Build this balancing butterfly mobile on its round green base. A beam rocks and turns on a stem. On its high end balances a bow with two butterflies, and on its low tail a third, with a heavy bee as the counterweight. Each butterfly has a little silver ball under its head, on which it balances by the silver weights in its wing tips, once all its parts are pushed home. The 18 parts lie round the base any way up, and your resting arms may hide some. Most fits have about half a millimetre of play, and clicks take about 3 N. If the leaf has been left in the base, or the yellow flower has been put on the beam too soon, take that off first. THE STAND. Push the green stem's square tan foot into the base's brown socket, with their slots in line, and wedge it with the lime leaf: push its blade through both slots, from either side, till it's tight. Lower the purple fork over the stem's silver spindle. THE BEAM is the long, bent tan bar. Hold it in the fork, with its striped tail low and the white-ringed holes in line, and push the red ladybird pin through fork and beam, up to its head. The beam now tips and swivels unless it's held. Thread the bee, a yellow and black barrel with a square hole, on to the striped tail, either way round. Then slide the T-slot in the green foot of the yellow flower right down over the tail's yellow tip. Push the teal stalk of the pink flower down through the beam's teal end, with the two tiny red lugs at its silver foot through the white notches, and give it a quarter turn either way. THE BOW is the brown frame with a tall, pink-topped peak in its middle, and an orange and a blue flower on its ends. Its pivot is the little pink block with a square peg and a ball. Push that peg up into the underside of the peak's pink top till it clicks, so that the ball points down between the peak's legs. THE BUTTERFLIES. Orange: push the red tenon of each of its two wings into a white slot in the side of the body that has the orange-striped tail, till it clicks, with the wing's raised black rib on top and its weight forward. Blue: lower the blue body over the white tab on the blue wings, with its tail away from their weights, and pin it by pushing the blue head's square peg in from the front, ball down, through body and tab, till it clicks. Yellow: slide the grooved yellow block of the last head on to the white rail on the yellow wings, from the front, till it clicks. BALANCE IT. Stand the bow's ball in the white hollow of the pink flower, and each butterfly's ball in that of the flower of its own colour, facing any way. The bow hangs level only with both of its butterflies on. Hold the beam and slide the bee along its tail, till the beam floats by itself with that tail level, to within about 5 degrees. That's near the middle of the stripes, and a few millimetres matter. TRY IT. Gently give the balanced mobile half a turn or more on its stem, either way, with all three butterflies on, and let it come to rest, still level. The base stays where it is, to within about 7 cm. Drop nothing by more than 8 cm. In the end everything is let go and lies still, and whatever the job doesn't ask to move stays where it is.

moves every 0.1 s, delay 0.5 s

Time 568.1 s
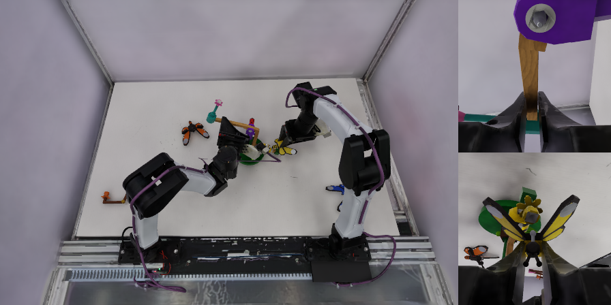C561 R541716378483598498520502402017 L492693391516501599481598502012

R498501501
hold
hold
hold
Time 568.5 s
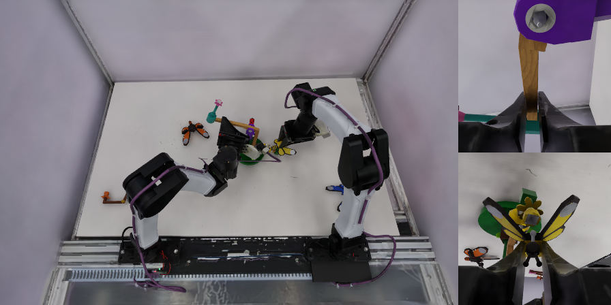C561 R540718378483599497520501402017 L492693391516501599481598502012

R500502500499501501490
R501505500
R501507501498502500490
R501510500
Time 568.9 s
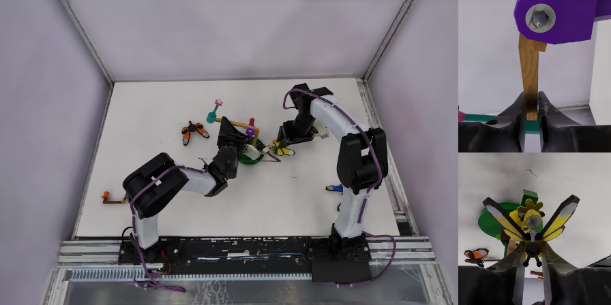C561 R540718378483598497519501402017 L492693391516501599481598502012

R502511501
R502508500
R502504500
R502502501
hold
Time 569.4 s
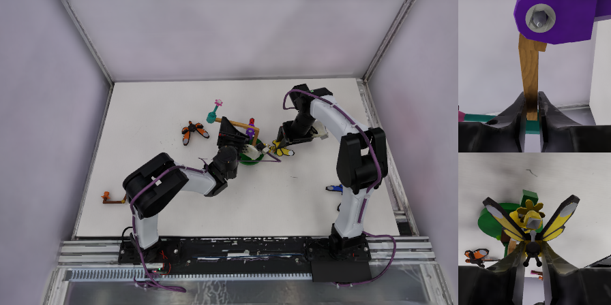C561 R539720378483598496518499402017 L492693391516501599481598502012

hold
R502501500
hold
hold
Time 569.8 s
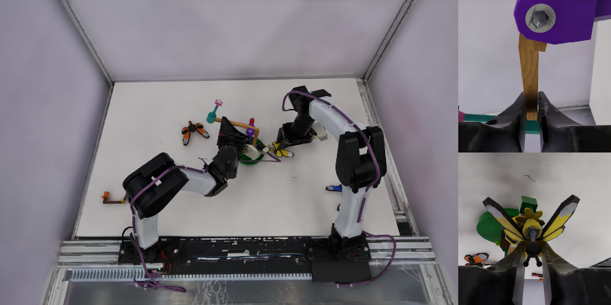C561 R539721378483598496518499402017 L492693391516501599481598502012

hold
R501501500500500500514
R501501500500500500511
R500500500500500500510
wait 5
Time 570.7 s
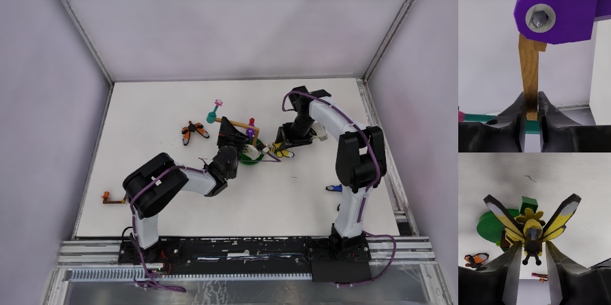C561 R539721378483598496518499402028 L492693391516501599481598502012

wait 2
R503493500
R505486501 L500499500
R506478501
R506472502 L500499500500500501490
R506470503 L500498500
R505472501
R505474499 L501498500
R504476499 L501498499500500502490
R504476499 L501498499
R504477500 L501498499
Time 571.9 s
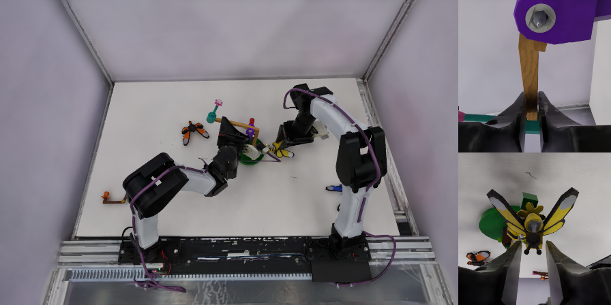C561 R540718379483598496517499401028 L492693391516501599481598502012

R504476501 L501498500
R504477501 L501498500
R503480500
R503483500
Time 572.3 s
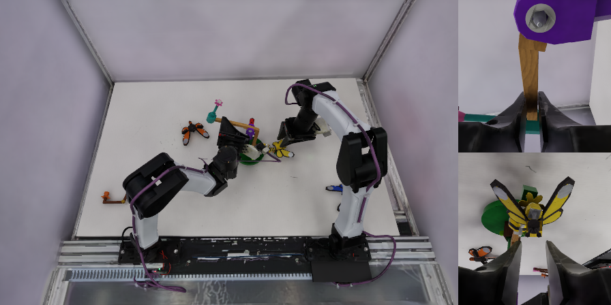C561 R541714379483598495516498401028 L492693390516501599481598502012

R502485500
R502486501503499501500
R502485502503499501500
R502486502503499501500
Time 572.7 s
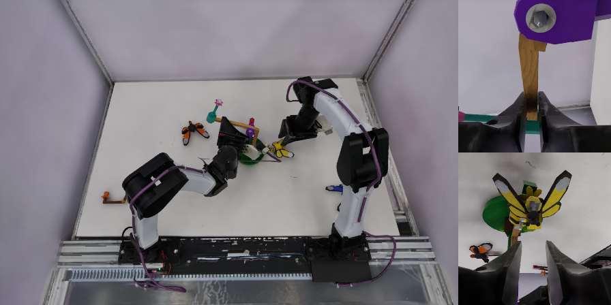C561 R542711379483598495516498401028 L492693390516502599481598501012

R501486502503499501500
R501490501
R500493499
R500494499
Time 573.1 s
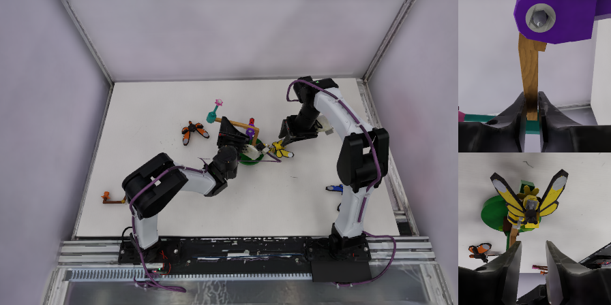C561 R542711378483598494517497401028 L492693390516502599480598501012

R500495500
R500496500
R500498501
hold
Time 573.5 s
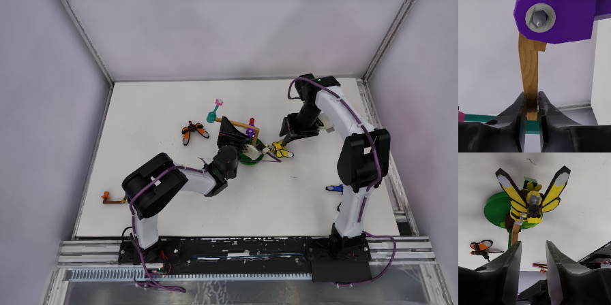C561 R542709379483598495517498402028 L492693390516502599480598501012

hold
hold
hold
hold
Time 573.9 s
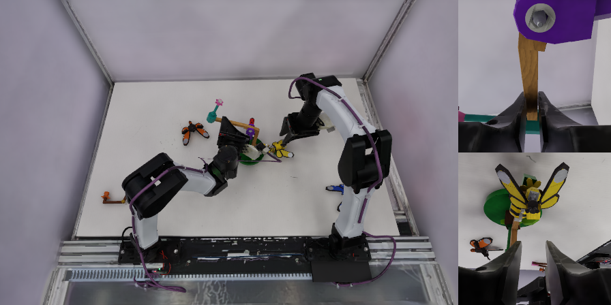C561 R542707379482598496518499402028 L492693391516502599480598501012

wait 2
L500499500500500500516
L500500500500500500516
L500500500500500499515
L502495500501502495500
L503494500502502493500
L503494500502502493500
L503495500502502493500
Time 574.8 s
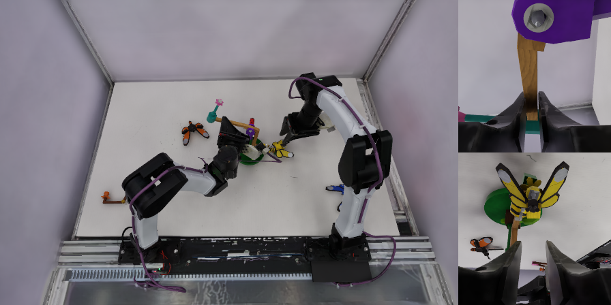C561 R542707379482598496518499402028 L492694390514504599474597500025

L503495500502502494500
L503495500502502495500
L502496500501502496500
L502497500
